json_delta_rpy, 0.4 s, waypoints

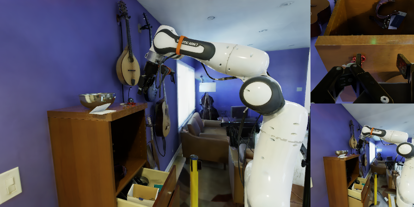R 538 -124 675, 45 1 -89, -3 100 0, 58. Camera 117 612 715, 42 -90 -12, -91 -42 -4

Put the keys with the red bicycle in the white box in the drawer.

{"arm": {"position": {"x": 86.9, "y": -64.8, "z": -5.6}, "rotation": {"roll": 0.0, "pitch": -1.1, "yaw": 1.0}, "grip": 0.62}}
